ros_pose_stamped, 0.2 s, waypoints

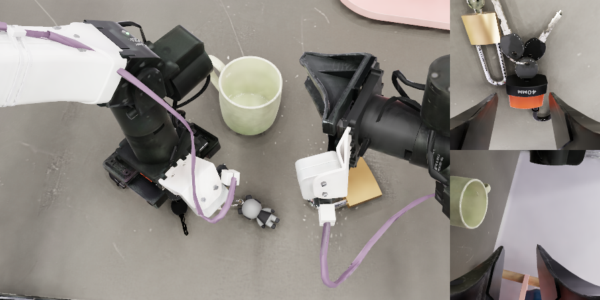R 279 -70 191, 41 88 -22, 11 20 97, 39. L 221 115 30, -14 -21 -97, -80 60 -1, 63. Camera -114 -10 728, 48 5 -88, 8 -100 -1
right_pose: {position: {x: 0.2790, y: -0.0698, z: 0.1914}, orientation: {x: 0.173, y: 0.763, z: 0.609, w: 0.130}}
right_gripper: {position: 0.0390}
left_pose: {position: {x: 0.2211, y: 0.1150, z: 0.0304}, orientation: {x: 0.440, y: -0.889, z: 0.063, w: 0.112}}
left_gripper: {position: 0.0628}

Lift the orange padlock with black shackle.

right_gripper: {position: 0.0391}
left_pose: {position: {x: 0.2183, y: 0.1166, z: 0.0181}, orientation: {x: 0.438, y: -0.890, z: 0.052, w: 0.115}}
left_gripper: {position: 0.0617}
